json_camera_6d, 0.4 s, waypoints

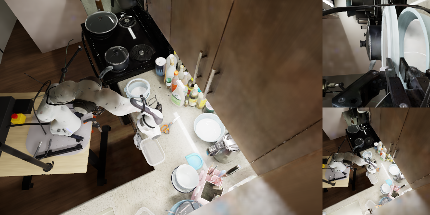R -143 -76 1519, -31 -79 53, 3 55 84, 16. Camera 1432, 0 -47 -88
{"arm": {"position": [-0.143, -0.076, 1.519], "rotation": [0.949, -0.276, 0.151, 0.026, 0.547, 0.837], "gripper": 0.016}}

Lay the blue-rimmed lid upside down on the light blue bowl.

{"arm": {"position": [-0.143, -0.062, 1.537], "rotation": [0.946, -0.285, 0.157, 0.025, 0.544, 0.839], "gripper": 0.000}}
